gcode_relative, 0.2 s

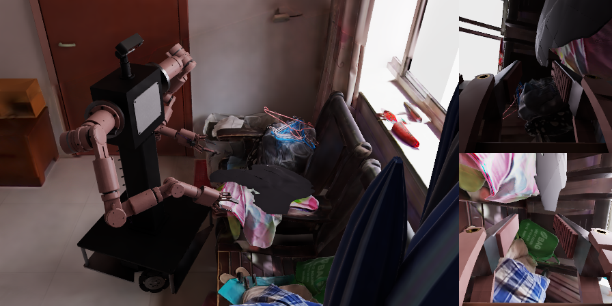R 495 -124 371, 66 49 -57, 55 20 81, 46. L 246 256 393, 97 10 -23, -20 -25 -95, 40. Camera 939 -1419 1594, -28 78 -56, 94 34 0

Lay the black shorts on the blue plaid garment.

T1 G91 G1 X10.9 Y19.1 Z-10.6 A-0.5 B-2.8 C4.6 S44.9
T2 G91 G1 X-9.6 Y-35.1 Z-23.8 A4.5 B-2.0 C-6.0 S41.2
